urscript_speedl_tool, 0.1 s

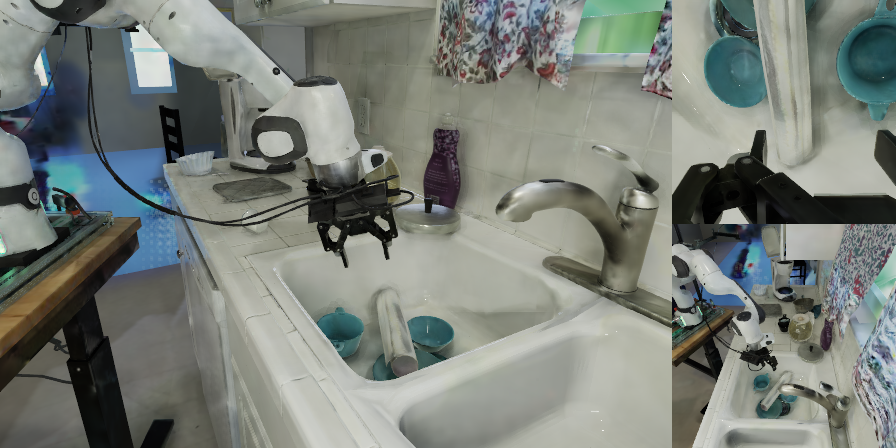R 58 364 744, 27 96 9, -96 26 11, 76. Camera 367, 0 36 93, 100 0 0

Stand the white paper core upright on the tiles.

speedl(in_tool([0.010, -0.033, 0.072, 0.00, -0.08, -0.15]), a=5)
rq_move(33)
